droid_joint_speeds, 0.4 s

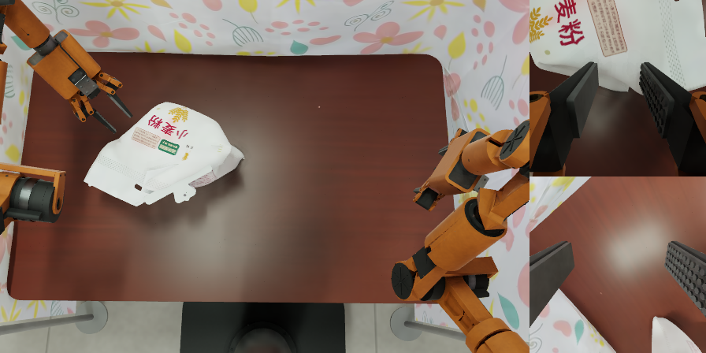R joints 135 -105 -82 -115 -38 144 92, 383 -282 274, 15 -7 -99, -83 53 -17, 71. L joints -133 -89 99 -64 -36 121 112, 504 301 184, -32 -37 -87, -75 66 -1, 36. Camera 180 2 1048, 24 1 -97, 2 -100 0

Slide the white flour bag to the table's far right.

[0.00, 0.00, 0.00, 0.00, 0.00, 0.00, 0.00, 0.00, -0.12, -0.01, 0.10, 0.30, 0.04, -0.21, 0.16, 0.36]
